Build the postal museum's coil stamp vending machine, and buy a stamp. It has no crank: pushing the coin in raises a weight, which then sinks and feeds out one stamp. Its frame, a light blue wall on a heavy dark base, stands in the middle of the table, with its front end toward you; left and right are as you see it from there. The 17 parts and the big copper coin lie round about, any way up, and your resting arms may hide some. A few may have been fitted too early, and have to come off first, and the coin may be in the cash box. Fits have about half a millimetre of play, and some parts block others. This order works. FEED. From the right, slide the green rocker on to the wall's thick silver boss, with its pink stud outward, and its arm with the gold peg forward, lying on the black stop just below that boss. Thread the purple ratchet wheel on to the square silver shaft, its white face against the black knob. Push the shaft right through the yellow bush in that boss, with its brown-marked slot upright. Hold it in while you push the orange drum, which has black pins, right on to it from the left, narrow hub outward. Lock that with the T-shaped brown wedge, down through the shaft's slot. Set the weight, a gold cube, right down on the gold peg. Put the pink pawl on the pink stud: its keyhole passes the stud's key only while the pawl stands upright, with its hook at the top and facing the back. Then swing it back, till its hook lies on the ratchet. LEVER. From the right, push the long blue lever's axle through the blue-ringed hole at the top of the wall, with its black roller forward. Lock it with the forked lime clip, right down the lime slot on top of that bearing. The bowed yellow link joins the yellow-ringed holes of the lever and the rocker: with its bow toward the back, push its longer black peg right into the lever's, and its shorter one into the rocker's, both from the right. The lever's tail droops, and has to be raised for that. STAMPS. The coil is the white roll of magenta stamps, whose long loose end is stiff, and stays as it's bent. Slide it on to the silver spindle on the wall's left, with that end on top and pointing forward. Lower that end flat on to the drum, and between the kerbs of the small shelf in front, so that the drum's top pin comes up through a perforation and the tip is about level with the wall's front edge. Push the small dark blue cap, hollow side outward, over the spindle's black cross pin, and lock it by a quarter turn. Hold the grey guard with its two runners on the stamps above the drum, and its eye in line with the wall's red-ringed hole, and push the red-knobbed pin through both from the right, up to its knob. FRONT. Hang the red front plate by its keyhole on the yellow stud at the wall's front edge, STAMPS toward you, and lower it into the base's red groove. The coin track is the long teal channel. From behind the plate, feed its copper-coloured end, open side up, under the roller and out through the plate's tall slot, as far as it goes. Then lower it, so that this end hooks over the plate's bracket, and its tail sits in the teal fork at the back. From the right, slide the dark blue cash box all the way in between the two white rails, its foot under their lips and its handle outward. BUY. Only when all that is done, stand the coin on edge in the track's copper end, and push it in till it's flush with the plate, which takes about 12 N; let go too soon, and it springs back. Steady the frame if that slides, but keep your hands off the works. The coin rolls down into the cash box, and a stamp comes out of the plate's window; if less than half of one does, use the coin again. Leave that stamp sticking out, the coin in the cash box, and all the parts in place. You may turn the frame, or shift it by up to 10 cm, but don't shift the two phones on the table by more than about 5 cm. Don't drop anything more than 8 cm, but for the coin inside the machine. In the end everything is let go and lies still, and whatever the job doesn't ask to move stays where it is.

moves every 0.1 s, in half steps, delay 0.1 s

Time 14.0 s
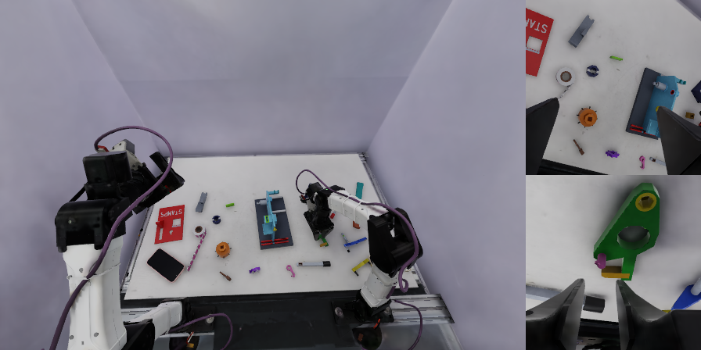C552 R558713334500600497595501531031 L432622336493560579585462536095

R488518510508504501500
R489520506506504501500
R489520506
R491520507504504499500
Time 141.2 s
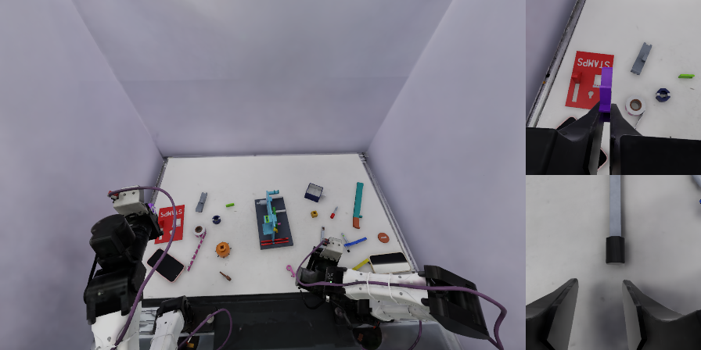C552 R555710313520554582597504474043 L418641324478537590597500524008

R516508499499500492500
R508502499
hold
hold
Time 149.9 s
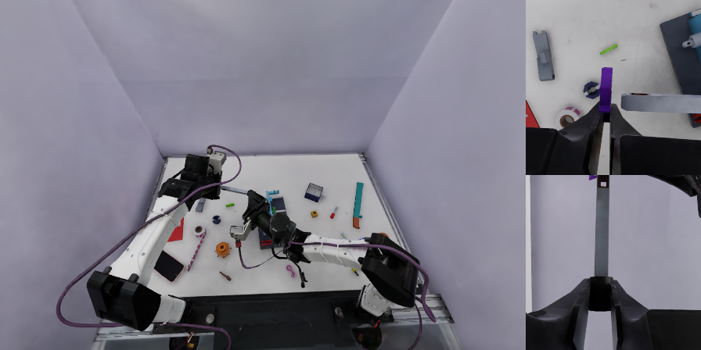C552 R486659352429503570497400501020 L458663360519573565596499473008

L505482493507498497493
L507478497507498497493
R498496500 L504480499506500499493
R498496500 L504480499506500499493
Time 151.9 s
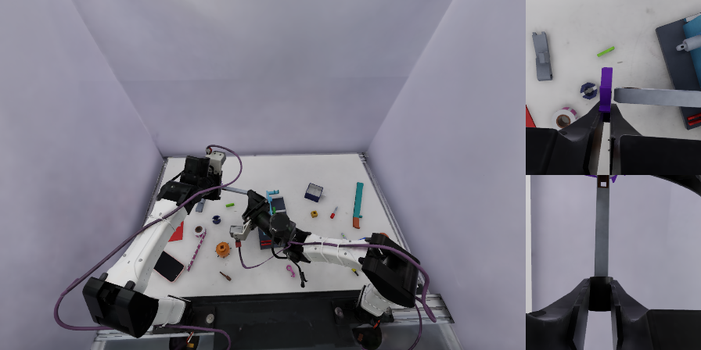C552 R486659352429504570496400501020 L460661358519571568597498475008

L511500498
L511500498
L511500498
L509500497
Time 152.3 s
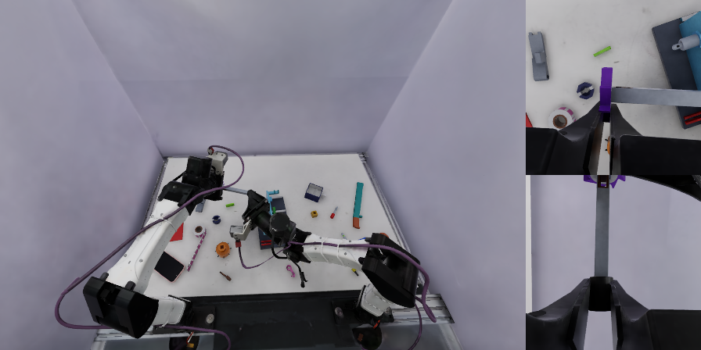C552 R486658352429503570497400502020 L461661358520571568597498474008

L508500499
L508500499
L506500499
hold
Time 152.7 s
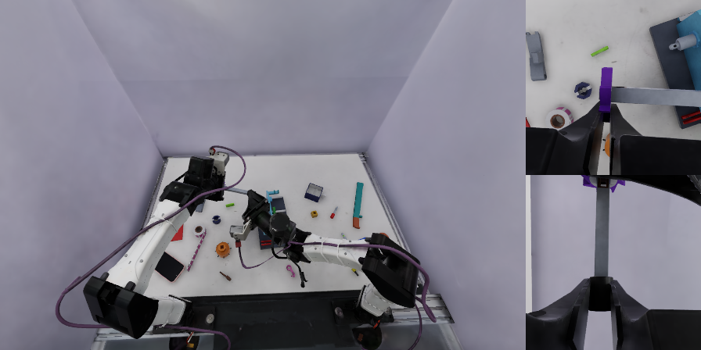C552 R486658352429503570497400502020 L463661358520571568597498474008

hold
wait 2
L506500499
L512498498
L512500498
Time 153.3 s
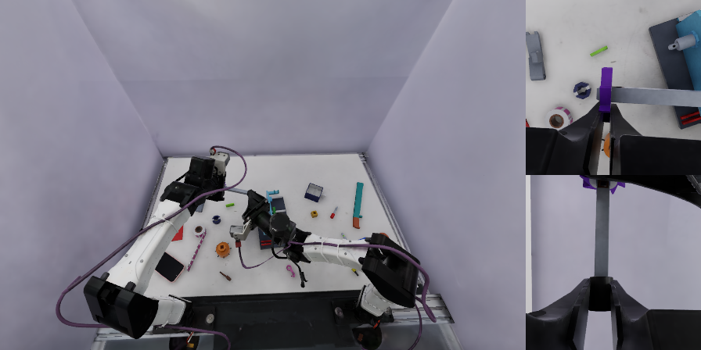C552 R486658352429503570497400502020 L463661357520571568597498475008

L512500498
L512502498
L511502498
L512502498500500500493
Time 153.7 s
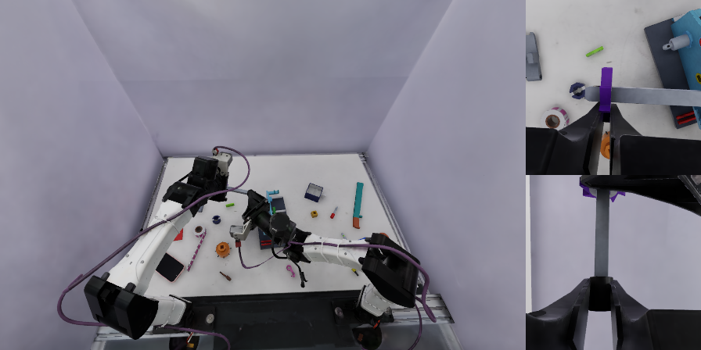C552 R486658352429503570497400501020 L466660357520571568597498474008

L512502498
L511502498
L512502498
L514502498
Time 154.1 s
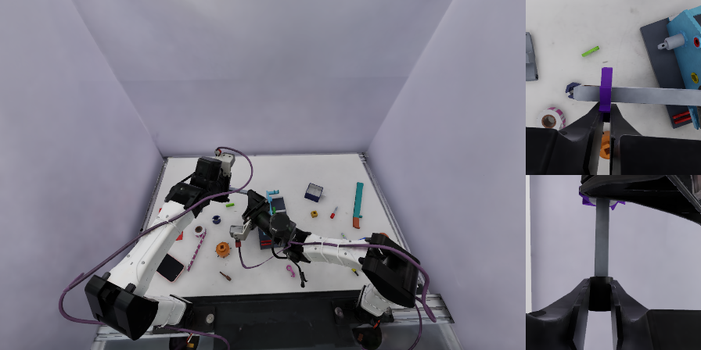C552 R486658352429503570497400501020 L468660356520570568596498474008

L510502500
L512502498
L514502498500498498493
L512502500
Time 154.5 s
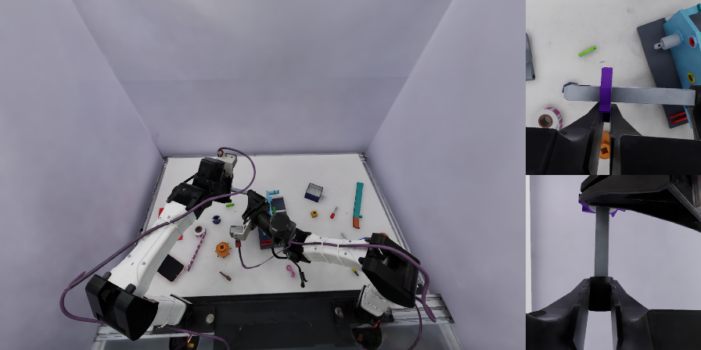C552 R486658352428503570497400501020 L469660356520570568597498474008

L516502499
L516502499
L514502500
L510504500
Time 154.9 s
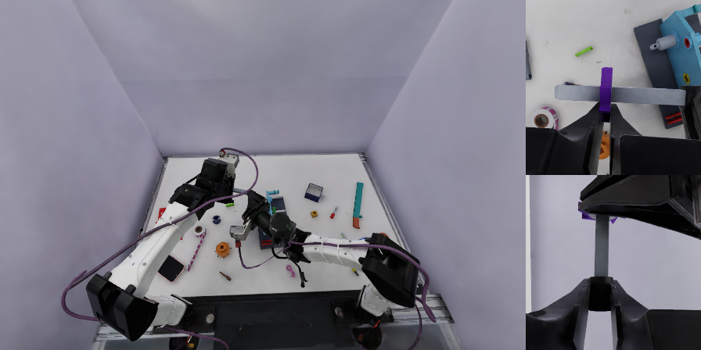C552 R486658352428503570497400501020 L471660355520570569597498475008

L506504503
L504504503
L504504503
L504504503
L504504503
L504504503
L504504503
L502502502
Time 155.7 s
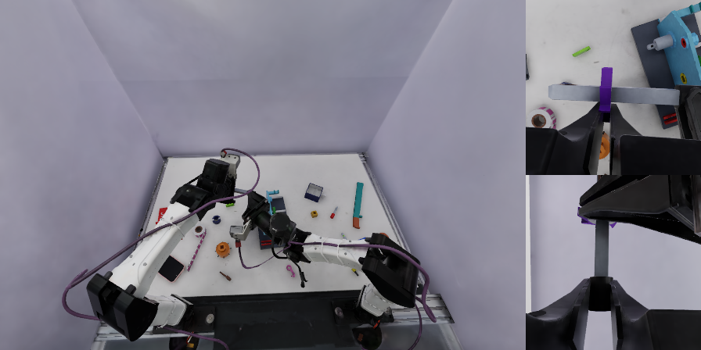C552 R486658352428503570497400501020 L472660355520570569597497475008

hold
hold
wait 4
L500500500500500500518
L500500500500500500518
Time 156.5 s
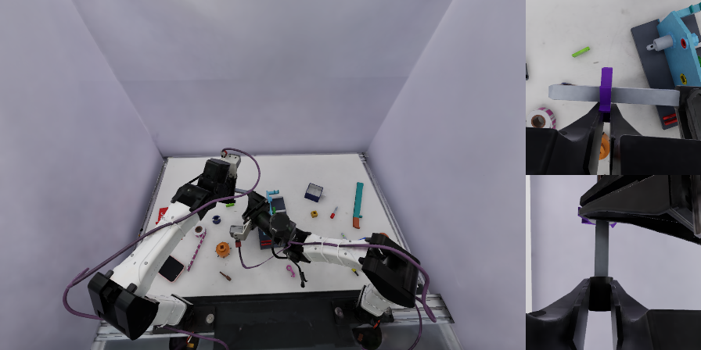C552 R486658352429503570497400501020 L472660355520570569597497475008

L500500500500500500516
hold
hold
hold
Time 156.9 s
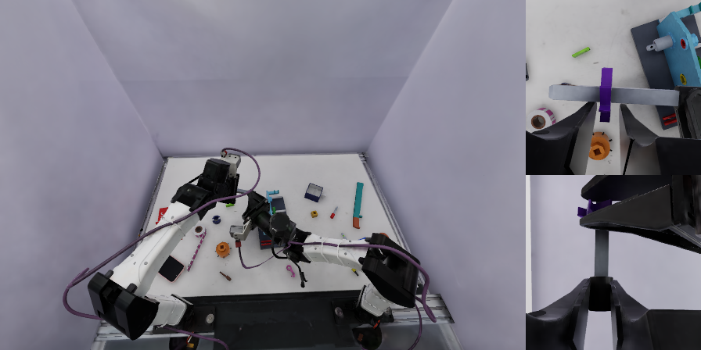C552 R486658352429503570497400501020 L472660355520570569597497475025

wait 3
L496496487
L492490476496500501500
L488468460498500502500
L485444443500500500500
L486446447
L485458457
L484482471
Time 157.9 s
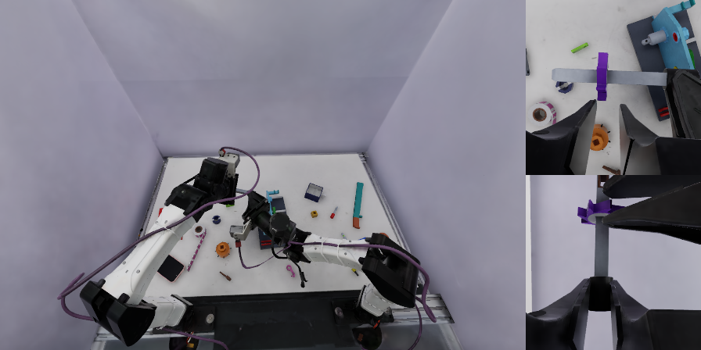C552 R486658352429503570497400501020 L472654351522569569596496474025

L487502480495498503500
L489504482495498505500
L488502484
L490500486
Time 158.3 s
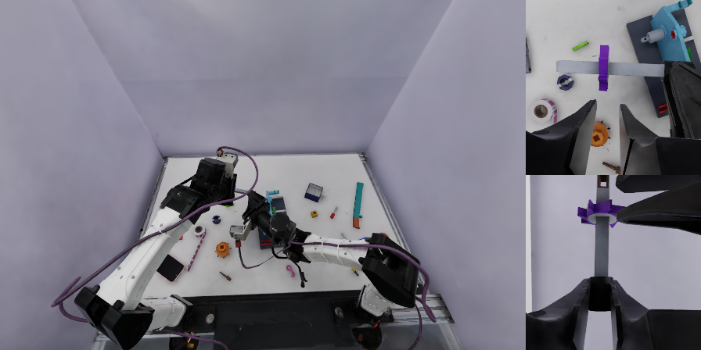C552 R486658352429503570497400501020 L472653349521569569596496474025

L491498491
L495494495
L498494498
hold
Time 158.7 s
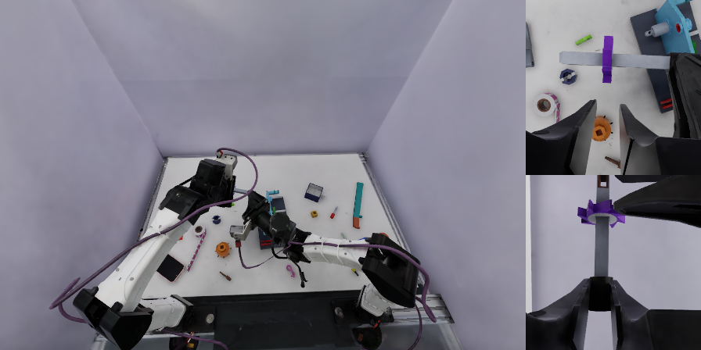C552 R486658352429503570497400501020 L471653348520570568597498475025

hold
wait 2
R514496504498486489490
R525490508493472481490
R563464512493466479490
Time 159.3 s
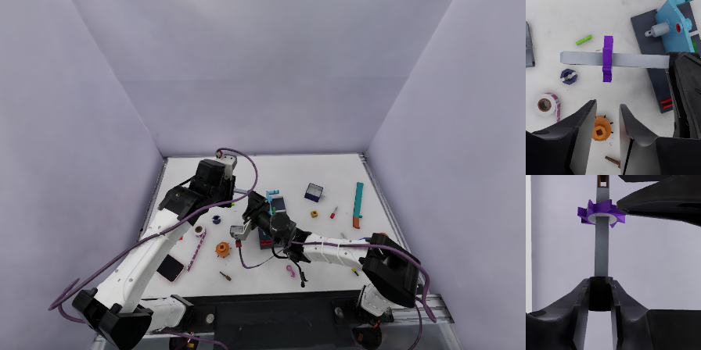C552 R486658353427505568496400502020 L470653348520570568597498475025

R593442513495464479490
R608438493495462481490
R610452473491458480490
R603476450487456480490
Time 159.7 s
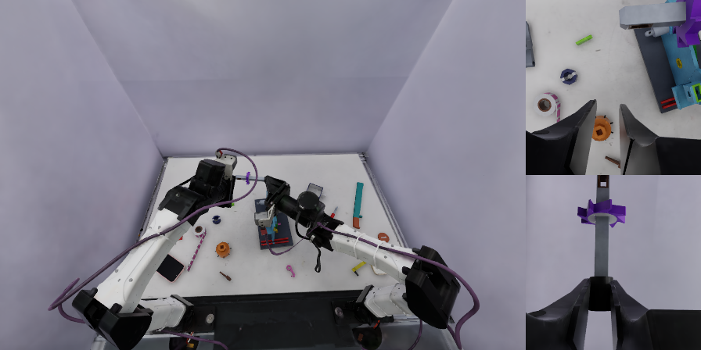C552 R504643358421506561493400501020 L470653348520570568597498475025

R600494435481456479490
R589518427473458479490
R581536424465460480490 L500502502
R567558436454466485490
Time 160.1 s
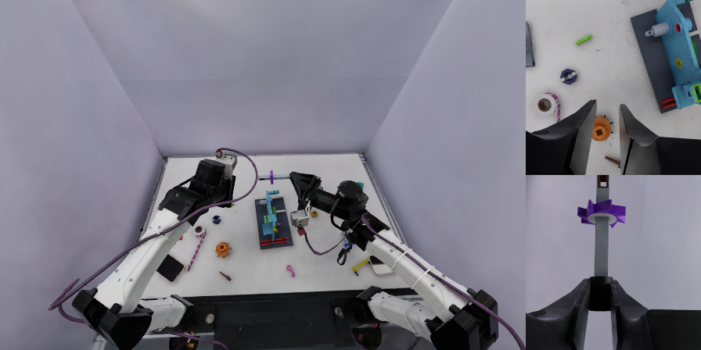C552 R523634352414511549489401502020 L470653348520570568597498475025

R559570449443470487490 L497502504
R550594467429478491490 L494482489496500499508
R544610481418482495490 L490460474492502501508
R536636504403490497490 L495446491499500504513
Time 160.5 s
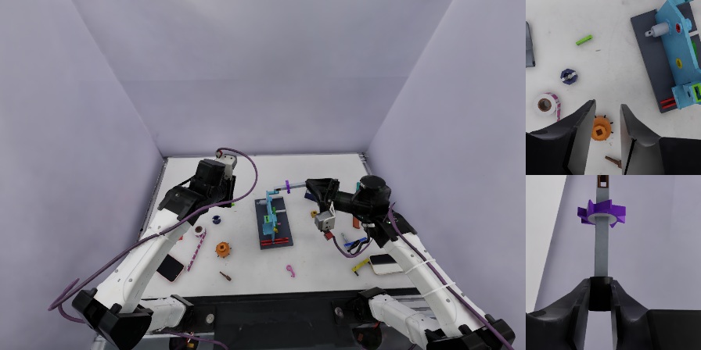C552 R535639348411523539484404522020 L470651347520570569597498475029

R534658518395494497490 L504452511506498511507
R527672523389498496490 L531498535510496526512
R524678516387500496490 L553530551514496539508
R520676501387502498490 L585552554521496548513
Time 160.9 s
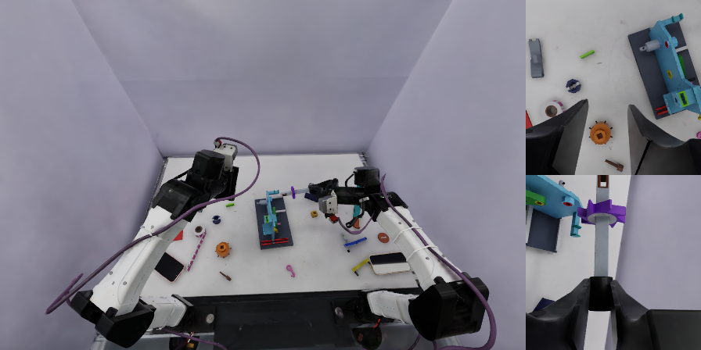C552 R541659356413541527483423562020 L474642349518565573597502474043

R520670489389504500490 L606552558533496550508
R518660477392506505490 L623550540543496549512
R515648470394508507490 L630554523547494550508
R505620466407508509490 L624560496549492546506
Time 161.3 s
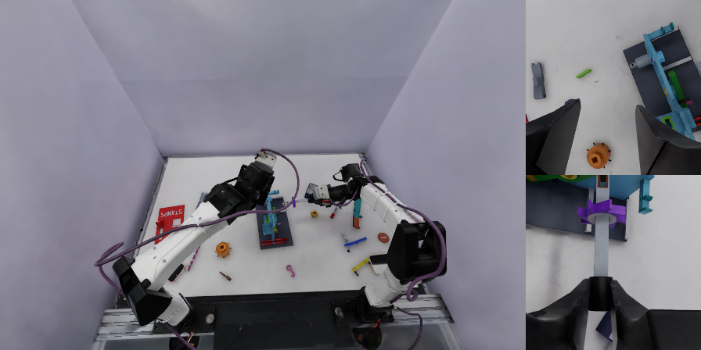C552 R546686361416553508484461591020 L495651353509559580592526471057

R497596467419510511490 L619564477550490544500
R472554457442504511490 L607570454550490540500
R451522452458500511490 L601568441551488535500
R453502454470498513490 L584584430546490528500
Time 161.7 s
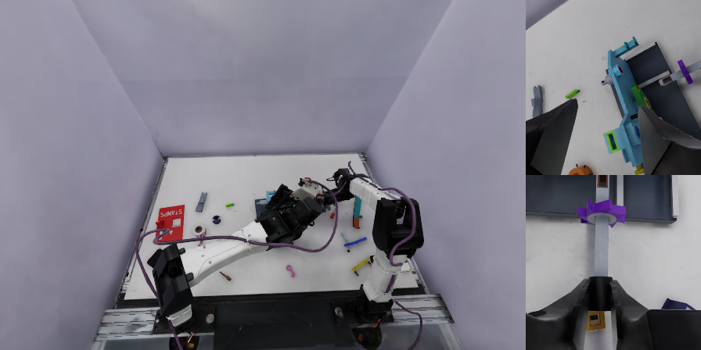C552 R547702361416555497488488599020 L519661346503541591584548475060

R458498457474498512490 L573596425541492523500
R472498461476498512490 L539612447527492519500
R484500463478500511490 L513620470518492513500
R484500463478498511490 L485612494510492514500
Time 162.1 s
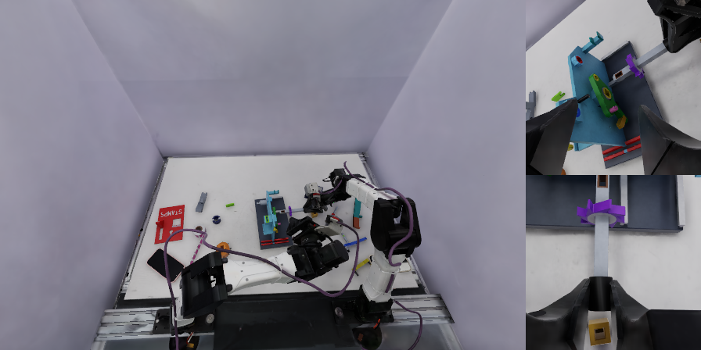C552 R543702360416554495489492599020 L533677333503526596579559481060

R484500463480498511490 L467604505508490515500
R485500465480498511490 L469570505506492515500
R489504468483498507490 L473542506504492513500
R492504474485498504490 L477522506504494511500
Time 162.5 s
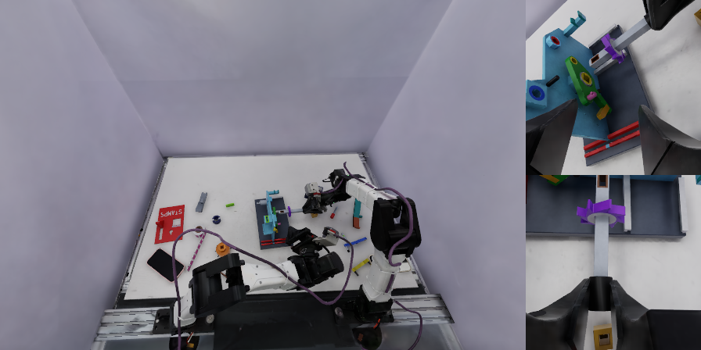C552 R542701359414551493489495599020 L533689332502525597577561483060

R497508483489500502490 L476516508504494511500
R499508492 L475518506504494513500
R502506498 L473520506502494514500
R504504503 L475518504502494514500
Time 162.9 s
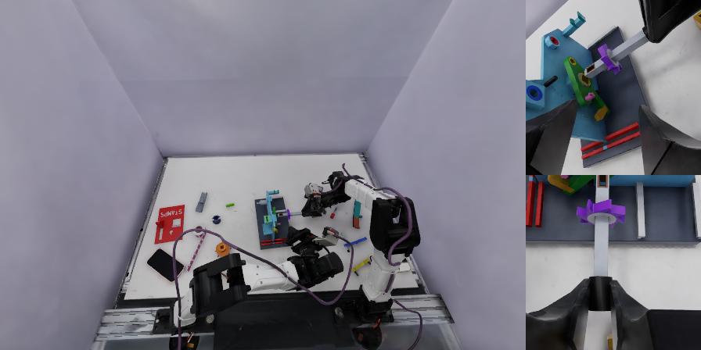C552 R541702356413549489488500599020 L532690332501523597578561484060

R503500505 L483514503500496510500
R503500505 L485512504501498508500
R503500505 L489508502499498506500
R503500505 L495504503
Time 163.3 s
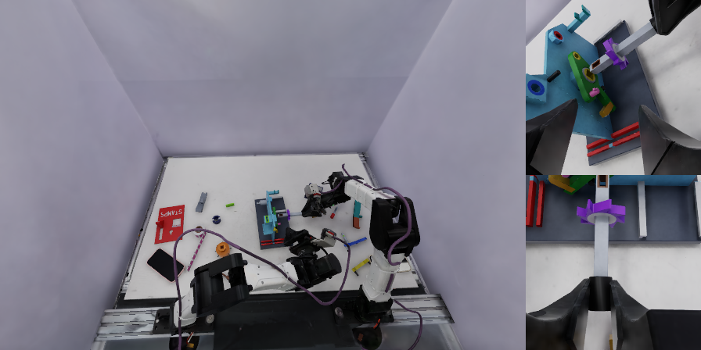C552 R541702355413549489488501599020 L530692332499523597575565486060

R501500504 L502498502
R501500504 L504496501
R501500504 L504496501
R501500504 L504494501
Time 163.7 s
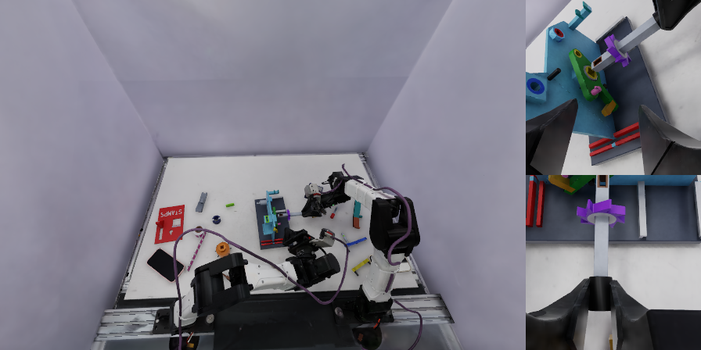C552 R541702355413549489488501599020 L529692332498523597574566486060

R501500504 L506494501
R501500504 L506494501
L506494501
L504496501
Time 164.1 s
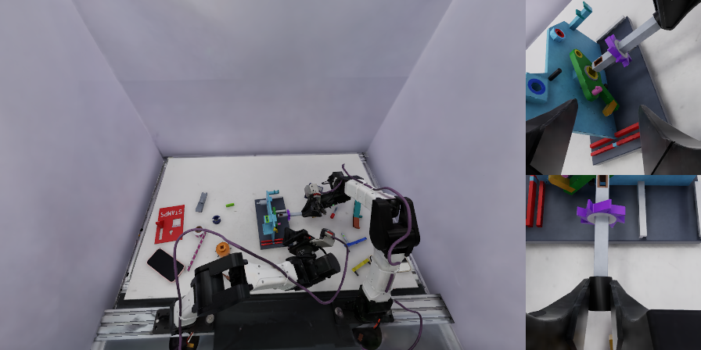C552 R541702355413549489488501599020 L529692332498523597574566486060

hold
hold
hold
R496500499503498496490
R492500497505496497490
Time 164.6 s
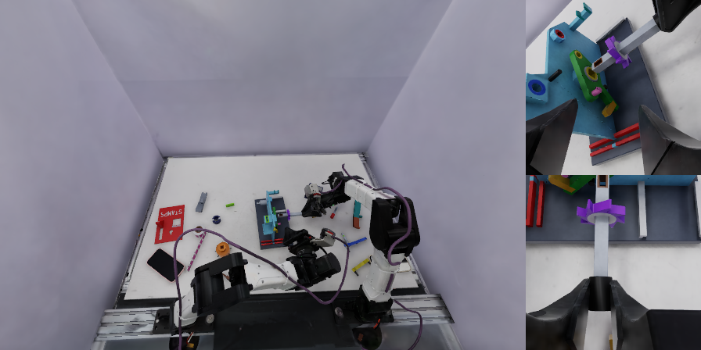C552 R541702355413549489488501599020 L530692332498523597574566486060

R492500497503496496490
R494500497
R495500495
hold
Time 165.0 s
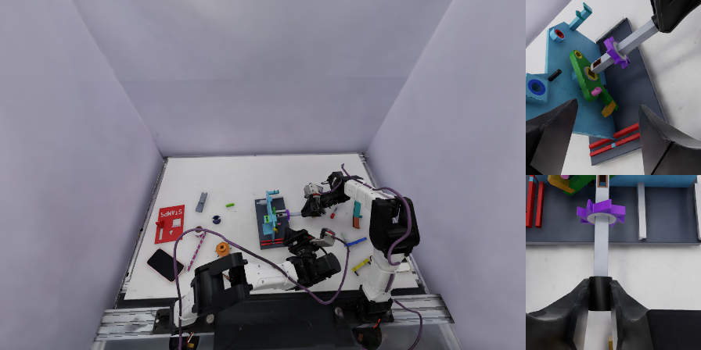C552 R541702355413549489488501599020 L530692332498523597574566486060

hold
hold
hold
hold
hold
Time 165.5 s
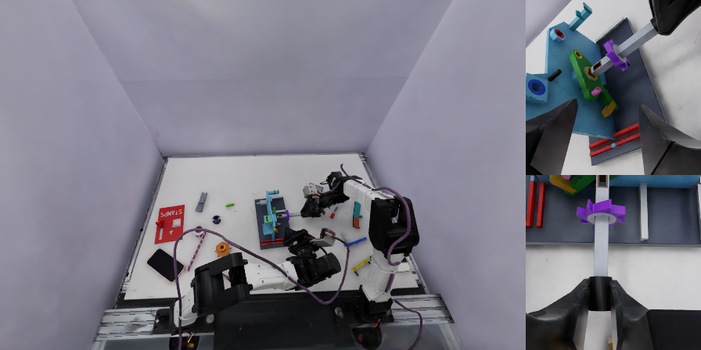C552 R540702355414550488487501599020 L530692332498523597574566486060

R502496502
R502496502
R502496502
R500494502
R498494502
R496496501
R494496501
R492496501
R490494498
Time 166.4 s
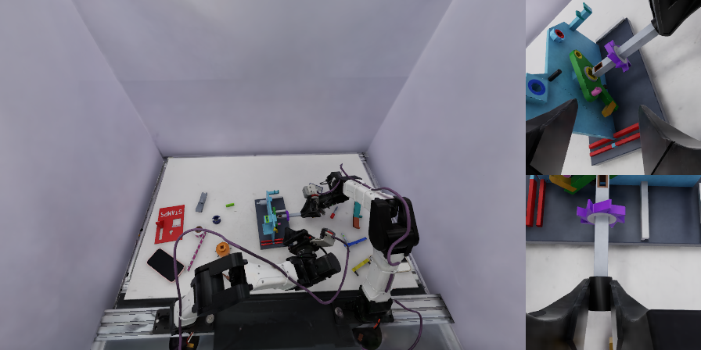C552 R540702355414550488487500599020 L530692332498523597574566486060

R490496496
R492496497
R490494496
R491494494
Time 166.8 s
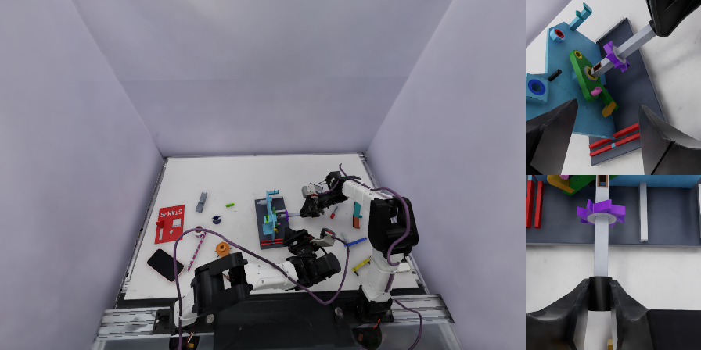C552 R539703355415551488487500599020 L530692332498523597574566486060

R491494494
R491494492
R491494492
R491494492
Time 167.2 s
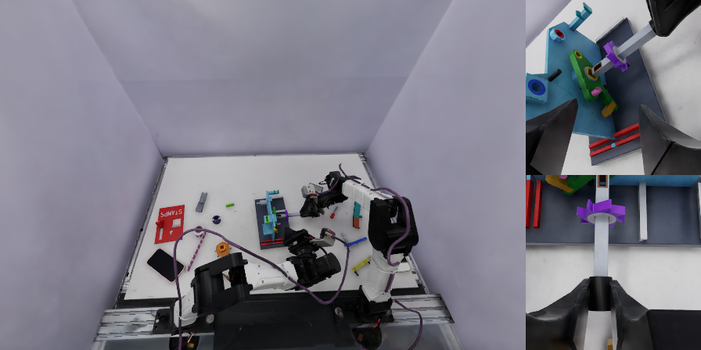C552 R539703355415551489487501599020 L530692332498523597574566486060

R491494492
R491494492
R491494492
R491496494
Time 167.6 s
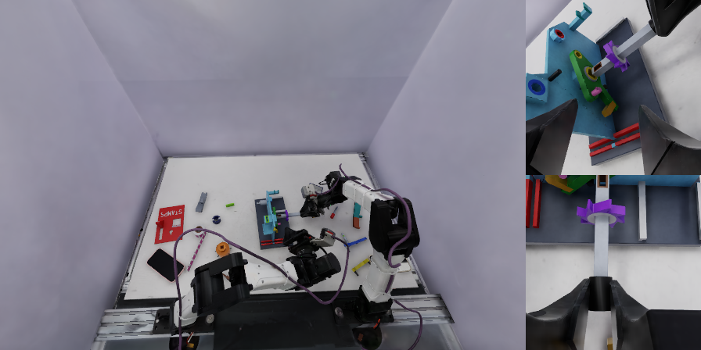C552 R539702355415552490488500599020 L530692332498523597574566486060

R491496494
R493496495
R498498498500500502490
R506498501500500500490
R510498502
R512496502
R515494505
R518490503499500504490
R512490502
R506490501499498504490
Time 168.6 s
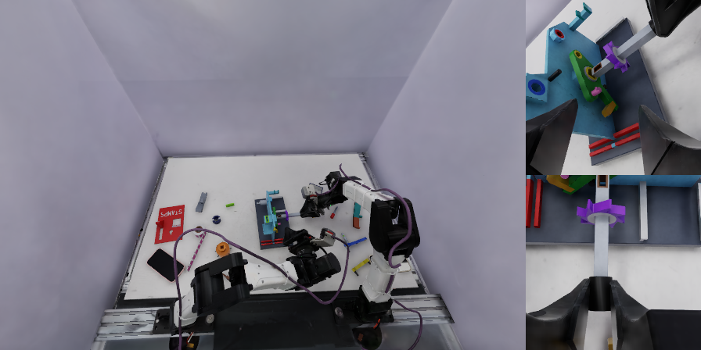C552 R540702355415552489487500599020 L530692332498523597574566486060

R503490505
R503490507
R503490507
R503490507
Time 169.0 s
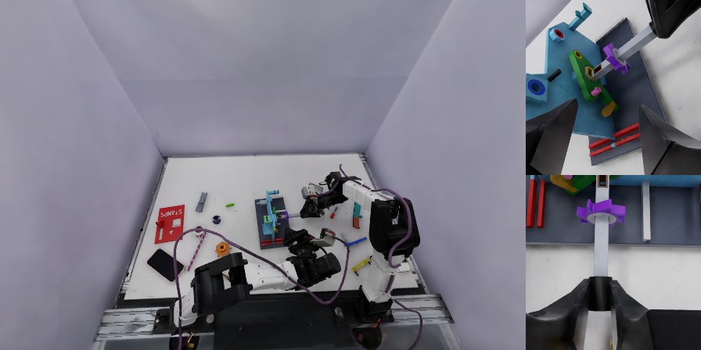C552 R540702354415552489487500599020 L530692332498523597574565486060

R503490507
R503490507
R503492507
R503494505
R504500503
R504502501
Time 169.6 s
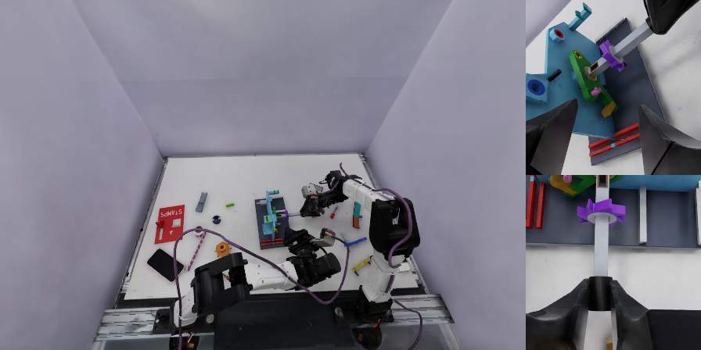C552 R539701355415551489486498599020 L530692332498523597574565486060

R504502501
R504502503
R501504504
R501506504
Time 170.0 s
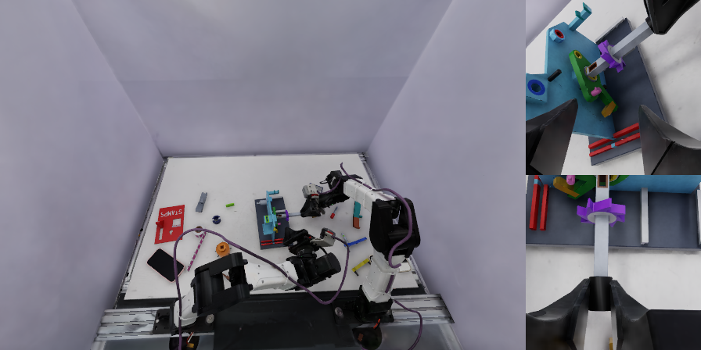C552 R540700355414550488486500599020 L530692332498523597574565486060

R501508504
R501506504
R501506504
R501506504
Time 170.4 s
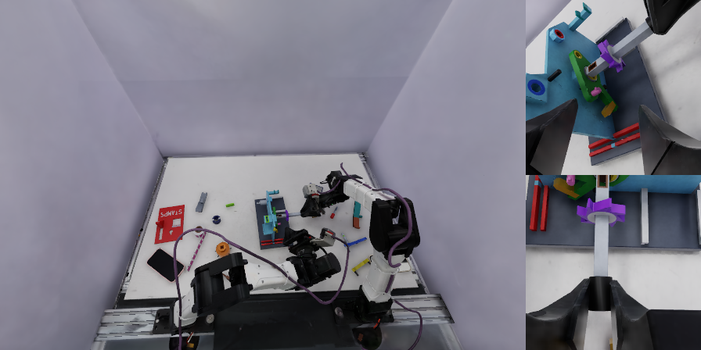C552 R540700355414550488486500599020 L530692332498523597574565486060

R501506504
R502506502
R502506502
R504504503
R504504503
R502504500
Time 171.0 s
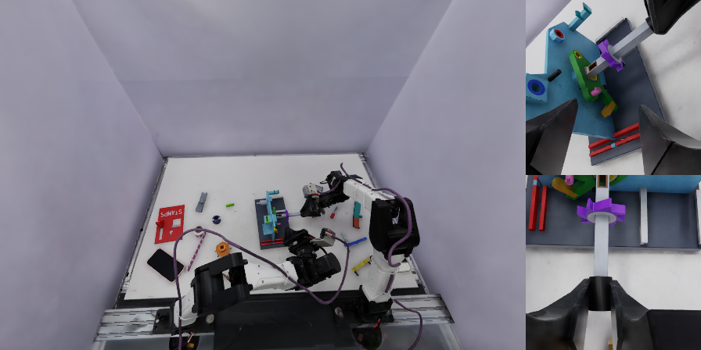C552 R540701355414549488486500599020 L530692332498523597574565486060

hold
hold
hold
R502502498
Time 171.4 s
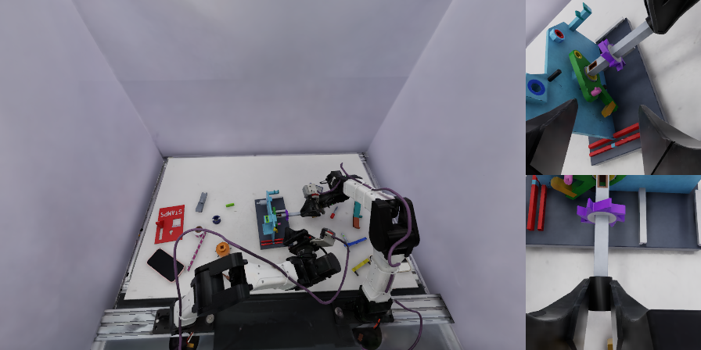C552 R540701355414549488486499599020 L530692332498523597574565486060

R506504501
R510504502501502496490
R508504501
R506504501
R505504497
R507504495
R507504495
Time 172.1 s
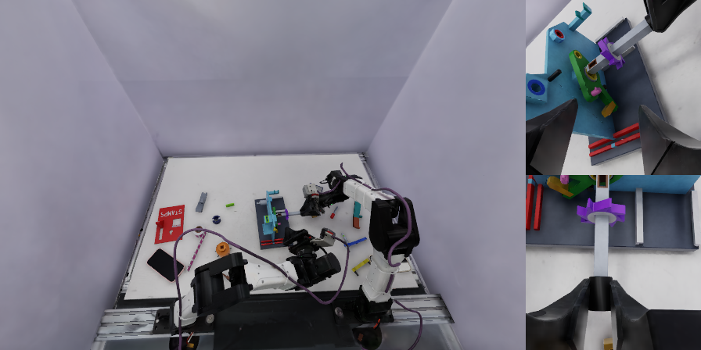C552 R539701356414549489486498599020 L530692332498523597574565486060

R505504495
R505504495
R505504495
R503502496
R503502496
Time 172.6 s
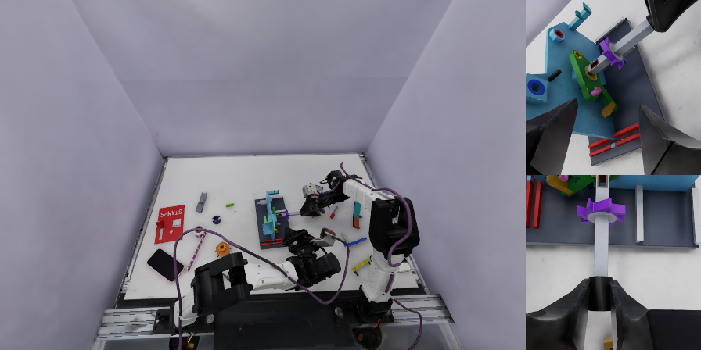C552 R540701356414550489486498599020 L530692332498523597574565486060

R501500496
hold
hold
hold
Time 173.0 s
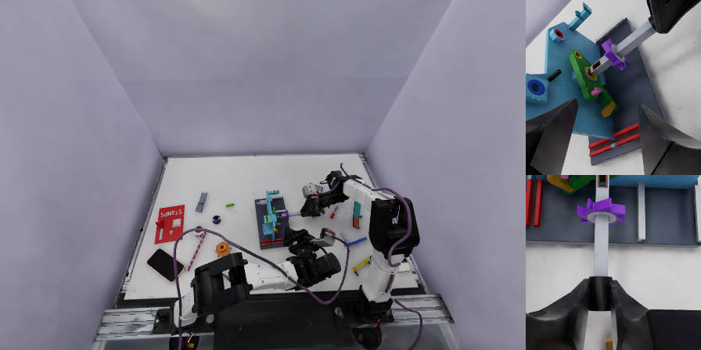C552 R540702356415551489486499599020 L530692332498523597574565486060

hold
R496498497
R491496494
R488496496
R490494500
R489490504504498503490
R487488504
